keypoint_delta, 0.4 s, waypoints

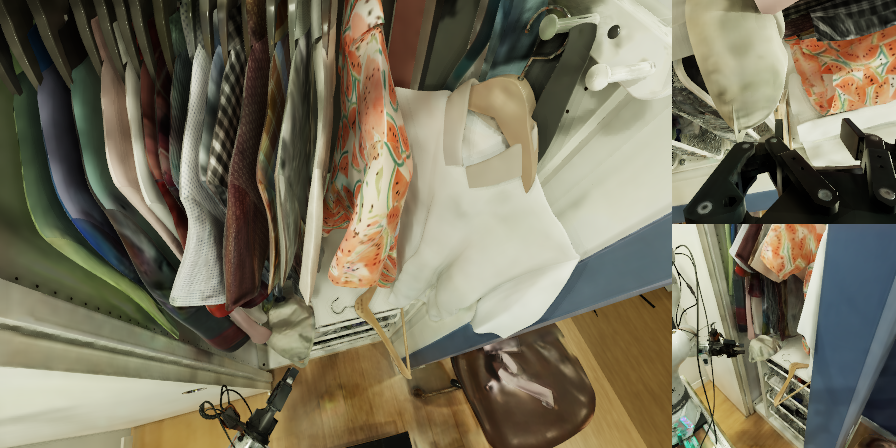R -115 945 54, 47 10 87, 28 -96 -4, 58. Camera 1036, 0 88 48, 100 -1 0

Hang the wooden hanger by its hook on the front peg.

R585408567469529490519595482
